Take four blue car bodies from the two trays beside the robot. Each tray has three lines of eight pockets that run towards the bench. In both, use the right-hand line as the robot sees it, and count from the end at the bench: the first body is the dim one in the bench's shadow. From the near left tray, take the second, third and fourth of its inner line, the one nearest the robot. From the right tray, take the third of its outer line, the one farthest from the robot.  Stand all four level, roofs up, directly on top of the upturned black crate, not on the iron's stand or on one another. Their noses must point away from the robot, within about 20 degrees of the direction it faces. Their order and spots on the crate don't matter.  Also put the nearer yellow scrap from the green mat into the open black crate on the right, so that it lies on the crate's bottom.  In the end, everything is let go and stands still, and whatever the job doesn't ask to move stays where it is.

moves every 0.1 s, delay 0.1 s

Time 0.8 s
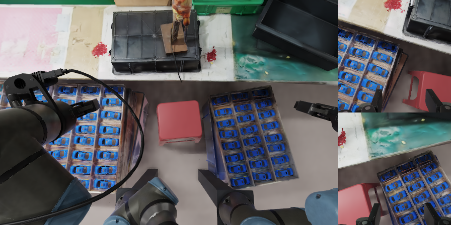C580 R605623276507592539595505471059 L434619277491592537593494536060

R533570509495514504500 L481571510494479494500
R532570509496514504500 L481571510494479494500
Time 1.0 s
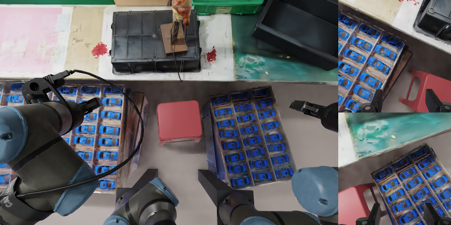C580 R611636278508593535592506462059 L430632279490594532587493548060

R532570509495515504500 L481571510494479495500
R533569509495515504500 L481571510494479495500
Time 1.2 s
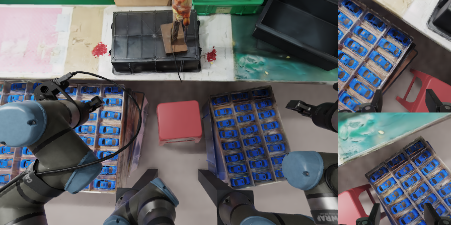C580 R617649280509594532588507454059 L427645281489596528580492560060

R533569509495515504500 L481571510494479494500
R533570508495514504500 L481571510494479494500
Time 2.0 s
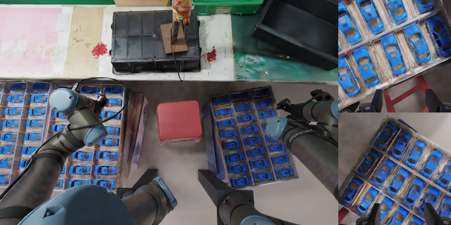C580 R641700286508598516564507424059 L413697288494600508537495593060

R532569509496514504500 L481571510494479494500
R532569510496514504500 L484565508495483495500
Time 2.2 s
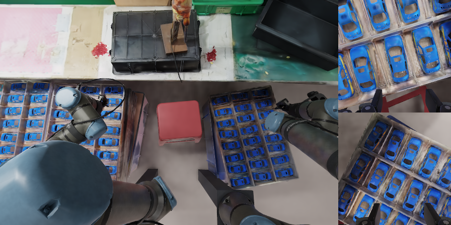C580 R647712288507599512557506418059 L410710290497600503524497597060

R533570509495515504500 L488559506496486497500
R533569510495515503500 L493543503498493498500
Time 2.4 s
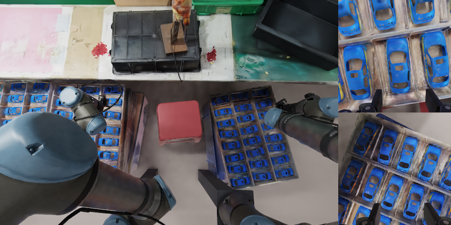C580 R653725290506599509549505413059 L407721291500600501515500599060

R533569509495515504500 L496532502499497499500
R532570508495514504500 L499515500
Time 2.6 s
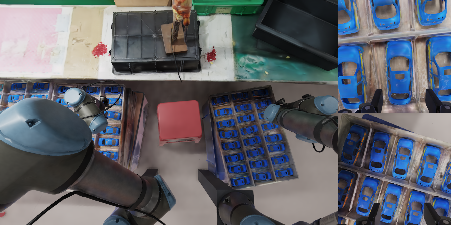C580 R659738292504600506541503409059 L407727292500600500512500599060

R532570508495514504500 L500507500
R525564509496511503500
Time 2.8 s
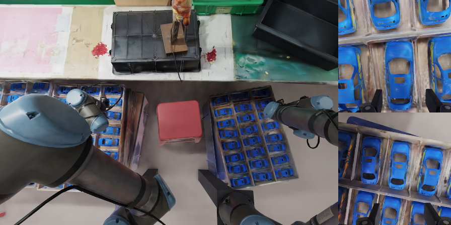C580 R665751293502600502532501405059 L407729292500600500512500599060

R518558511497509502500
R508543510499504501500
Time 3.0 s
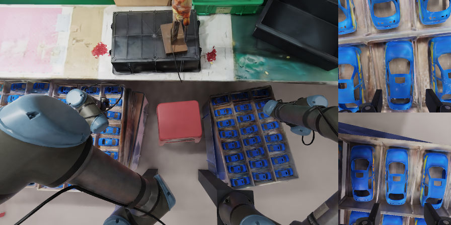C580 R668761295500600500527500404059 L407729292500600500512500599060

R504533508
R501516504
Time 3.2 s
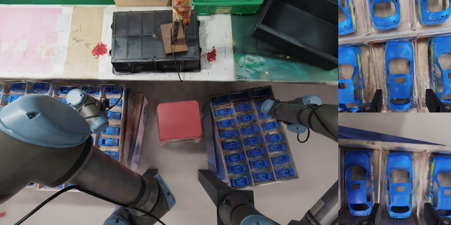C580 R669768297500600500525500403059 L407729292500600500512500599060

R500507502
hold
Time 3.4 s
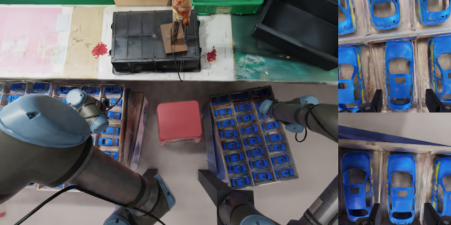C580 R669769297500600500525500403059 L406729292500600500512500599060

hold
R500507500 L500508499
R500514500 L500515498
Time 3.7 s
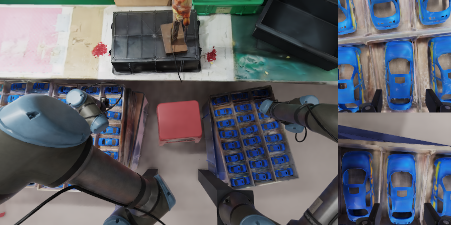C580 R669770297500600500525500403059 L406729292500600500512500599060

R500520499 L500521497
R500521499 L500521497
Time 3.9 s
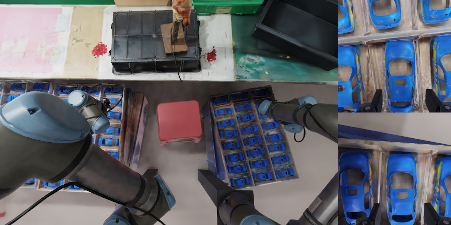C580 R669773297500600500525500403059 L407733291500600500512500599060

R500518499 L500518498
R501515500 L500514499
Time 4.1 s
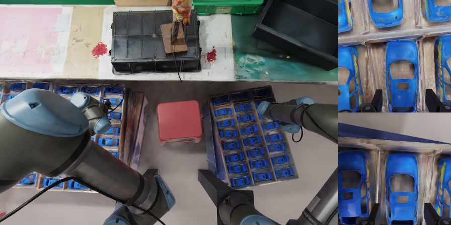C580 R669777297500600500525500403059 L407737291500600500512500599060

R501507500500500500460 L499507500500500500460
R501503500500500500460 L499502500500500500460
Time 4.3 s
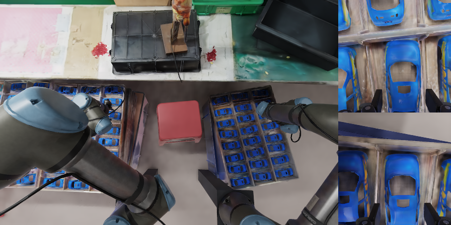C580 R669779297500600500525500403059 L407739291501600500512500599059

R500500499500500500460 L499499500500500500460
R500500499500500500460 L499499500500499500460
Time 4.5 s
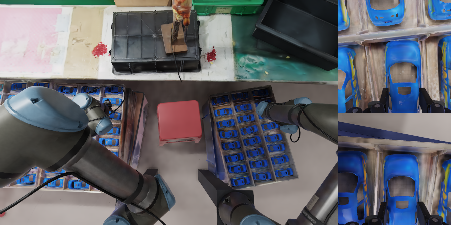C580 R669779297500600500525500403041 L407739291500600500512500599043

R500491499500500500460 L499490500500499500460
R500481499500500500460 L499481500500500500460
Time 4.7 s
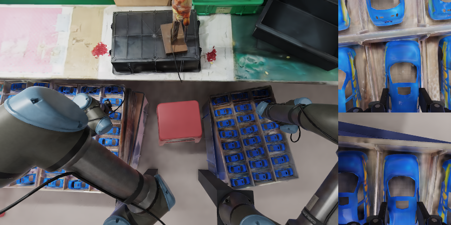C580 R669778297500600500525500403041 L407738291501600499512500599043

R501463500500500500460 L499463501
R501452501 L499452501
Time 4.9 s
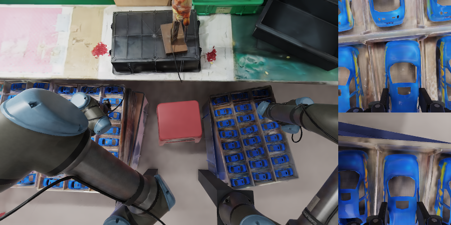C580 R669773297500600500525500403041 L407733291501600499512501599043

R499444492 L504441506501505501490
R497443483 L508439510501510501490
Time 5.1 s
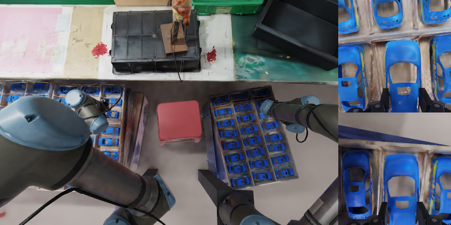C580 R669763296500600500525500403041 L407722291500600500513500599043

R485440477500494500490 L516434518500517500490
R474436478500487500490 L518431523500520500490
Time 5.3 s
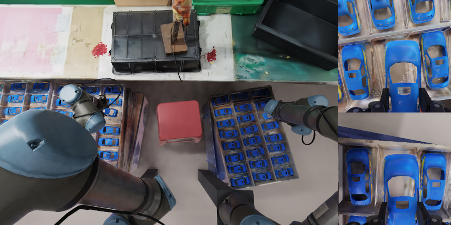C580 R668752291500600500526500404041 L409711293500600500522500597043

R464434479500482500490 L521429526500523500490
R463434480500481500490 L521430525501523500490
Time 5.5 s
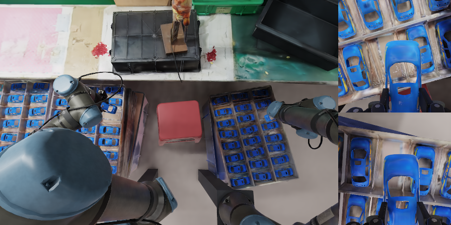C580 R661740287500600499537499407041 L413698298500600499536500593043

R461435482500481500490 L521430525500523500490
R460435484501481500490 L521430525501523500490
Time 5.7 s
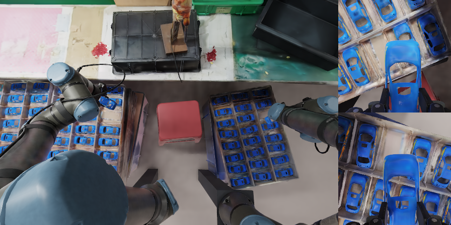C580 R654729284500600499548499413041 L417686302501600499550500587043

R458436488501482500490 L523431529500523500490
R456436491500482500490 L524433532501523500490
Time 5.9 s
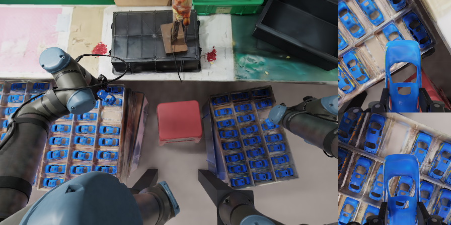C580 R646717281500600500558500419041 L421673307501600500562500579043

R454437495500482500490 L528440540500523500490
R454437497500482500490 L530446545501523501490
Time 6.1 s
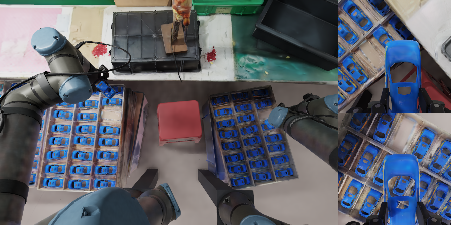C580 R638705280500600499567500426041 L426661314501600500573500569043

R453438502501482500490 L533459554500523501490
R451438505500481500490 L534468558500523500490
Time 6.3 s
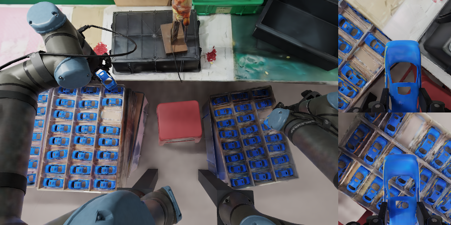C580 R630694280500600500575500434041 L432652323500600500582500557043

R450440509500481500490 L535482563499524500490
R450441511500481500490 L536489565500524500490
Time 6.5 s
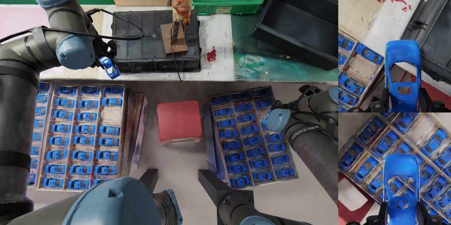C580 R620683281500600499583500444041 L438648335500600500590500545043

R450442515501482500490 L536498567500523500490
R449442516501482500490 L535501567500523499490
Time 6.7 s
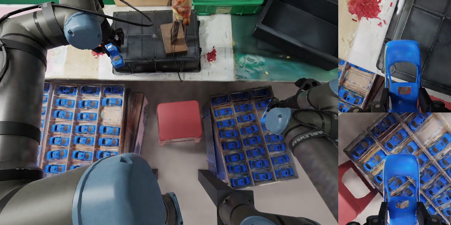C580 R611672283500600499589500454041 L444647347500600500595500531043

R449442516500482500490 L536503568500523500490
R449442516500481500490 L536504568500523500490
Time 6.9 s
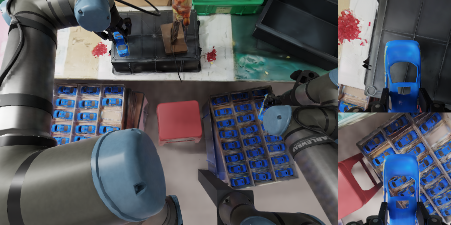C580 R602662286500600499594500465041 L451647360500600500599500516043

R452446515500482500490 L535504566500522500490
R455450514501484500490 L532506564499522500490
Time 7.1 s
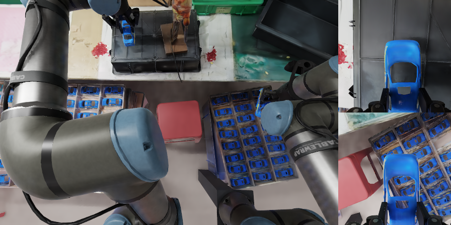C580 R593652289500600499597500476041 L457648372500600500600500502043

R467463510501489500490 L524511553499515500490
R477473507501492500490 L515517544499509500490
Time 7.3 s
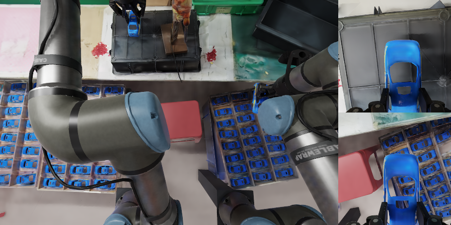C580 R585644291500600500599500484041 L462649383500600500599500490043

R490487504500496500490 L506519525
R495493502 L503518514
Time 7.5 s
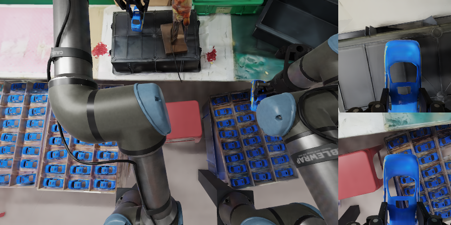C580 R583641292500600500599500488041 L463652389500600500599500488043

L502511503
L501506502
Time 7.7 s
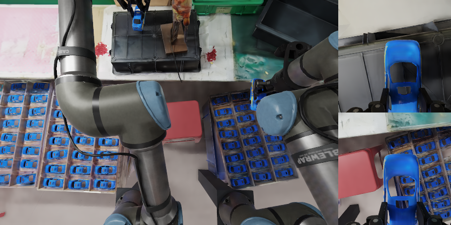C580 R583641292500600500599500488041 L463655390500600499599500488043

L502501500
L501501500
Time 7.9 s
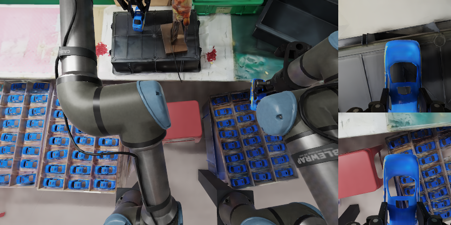C580 R583641292500600500599500488041 L463655390500600499599500487043

hold
hold
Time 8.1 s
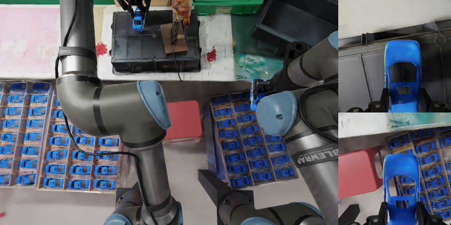C580 R583641292500600500599500488041 L463655390500600499599500487043

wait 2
L500503500
L500506500
L500506500500500500514
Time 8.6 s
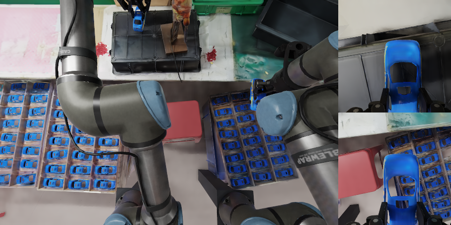C580 R583641292500600500599500488041 L464656390500600499599500487043

L500502500500500500514
R491500502 L500491500500500500514
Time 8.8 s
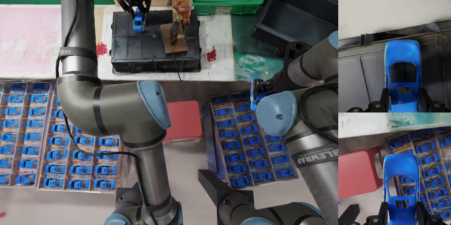C580 R583641292500600500599500488041 L464657390500600500599500487046

R481500503 L500481499500500500510
R460500506 L498474492500498500500
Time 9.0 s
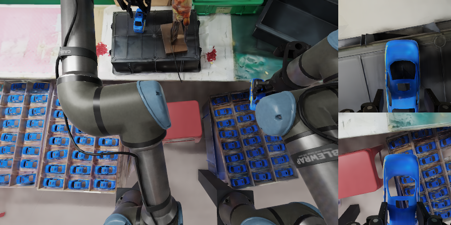C580 R580640293500600500599500488041 L464653390500600500599500487056

R445500508 L495474484500496500500
R429499511 L486482464500490500500
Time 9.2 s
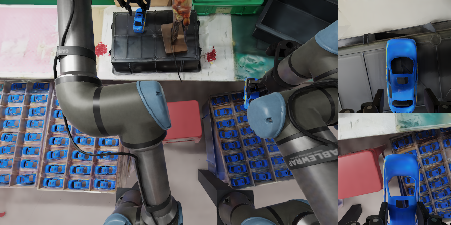C580 R571640294500600500599500488041 L463650388500600499599500489056

R425499511 L479491450501485500500
R422500512 L474499434500481500500
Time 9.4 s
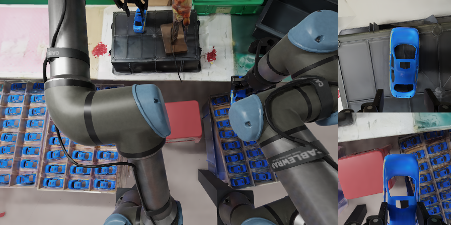C580 R557640296500600500599500488041 L460648379500600499600500498056

R422500511 L472499431501479500500
R421500512 L471500427500478500500
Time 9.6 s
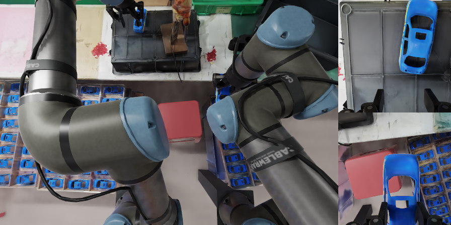C580 R543640298500600500599500488041 L455649367500600499599500510056

R422499511 L471501427501478500500
R422500511 L471501428500479500500
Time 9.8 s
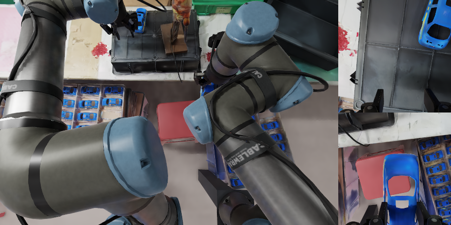C580 R528639300500600500599500488041 L450649353500600499597500524056

R422500511 L471502428500479500500
R422500511 L471508429500478500500
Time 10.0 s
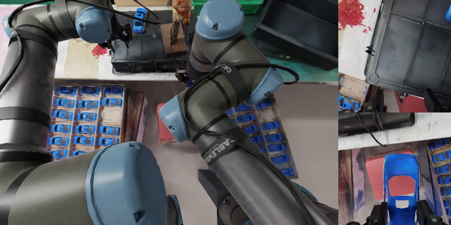C580 R514639302500600500599500488041 L445650340500600499593500537056

R422500511 L471514429501478500500
R423501514 L470524433501478500500
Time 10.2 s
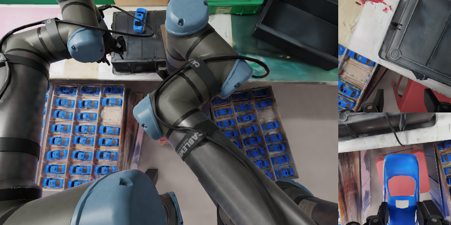C580 R499638305500600500599500488041 L439653327500600500587500550056

R423502516 L470529436500478500500
R432507531 L471540442500478500500
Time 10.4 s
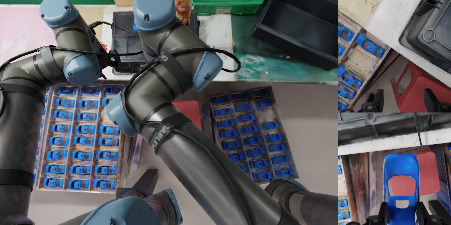C580 R485638308500600500599500488041 L434658315500600500579500561056

R439510543 L472545445500479500500
R459516561 L474553451500479500500
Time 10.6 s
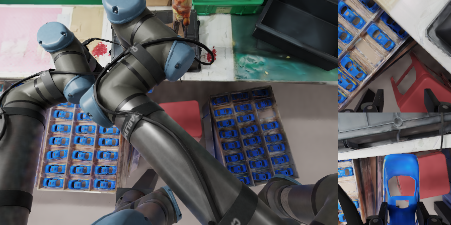C580 R473639315500600500599500488041 L429667305500600500570500572056

R473519568 L474556455500478500500
R487522574 L475560459500478500500
